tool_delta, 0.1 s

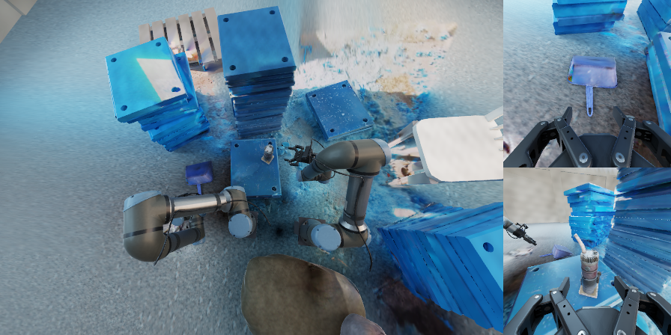R 191 1029 399, -87 34 35, 37 -1 93, 87. L -519 1184 127, -11 82 56, 97 -5 26, 83. Camera 1347, -5 96 28, 100 5 0

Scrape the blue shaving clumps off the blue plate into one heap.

R505499484500500500499 L500499483500500500504
